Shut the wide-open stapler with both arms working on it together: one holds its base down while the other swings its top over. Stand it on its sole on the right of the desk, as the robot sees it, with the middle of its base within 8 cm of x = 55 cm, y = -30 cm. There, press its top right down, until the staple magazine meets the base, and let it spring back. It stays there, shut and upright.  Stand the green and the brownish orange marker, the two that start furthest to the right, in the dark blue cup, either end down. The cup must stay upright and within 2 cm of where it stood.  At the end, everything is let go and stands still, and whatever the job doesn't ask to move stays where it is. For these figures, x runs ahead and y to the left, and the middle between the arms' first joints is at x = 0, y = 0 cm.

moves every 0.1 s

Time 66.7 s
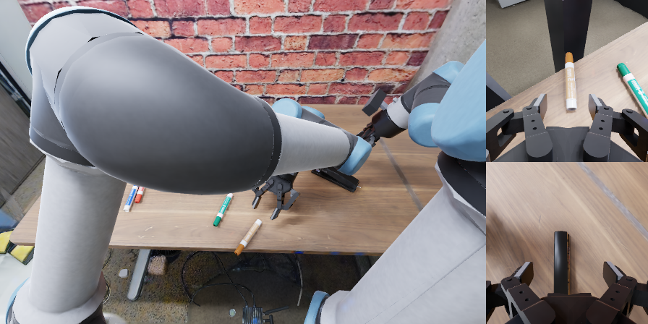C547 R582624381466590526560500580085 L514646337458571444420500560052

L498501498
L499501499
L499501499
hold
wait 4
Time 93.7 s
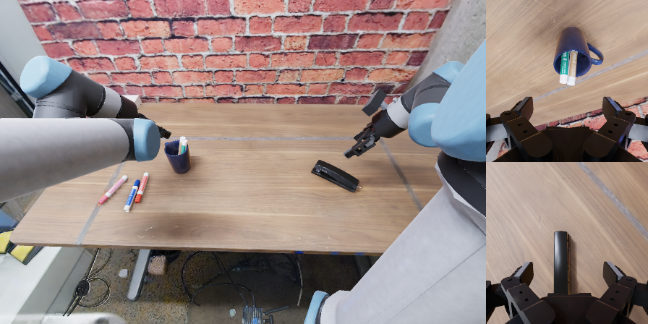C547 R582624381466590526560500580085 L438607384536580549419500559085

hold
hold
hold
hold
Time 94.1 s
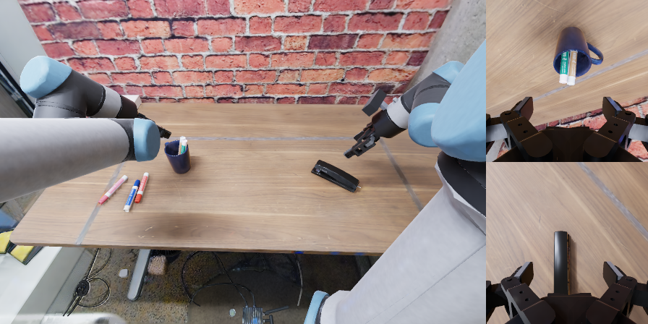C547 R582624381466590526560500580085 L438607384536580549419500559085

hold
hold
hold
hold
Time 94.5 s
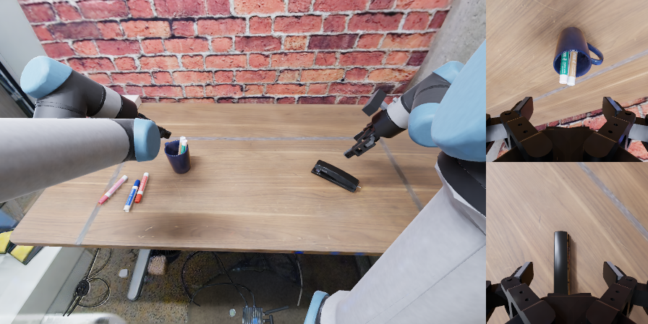C547 R582624381466590526560500580085 L438607384536580549419500559085

done
